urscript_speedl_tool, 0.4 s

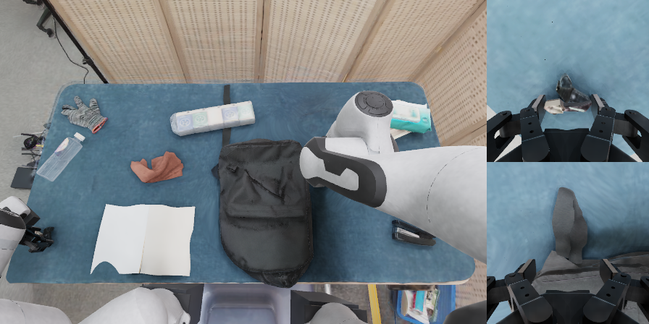R 238 746 279, 0 100 0, -15 0 -99, 78. L -633 830 78, -1 100 0, 80 1 -60, 54. Camera 853, -1 93 36, 100 1 0

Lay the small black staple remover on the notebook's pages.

speedl(in_tool([0.000, 0.000, 0.000, 0.00, 0.00, 0.00]), a=5) # right
rq_move(21) # right
speedl(in_tool([0.001, -0.002, -0.074, 0.00, -0.01, 0.01]), a=5) # left
rq_move(213) # left
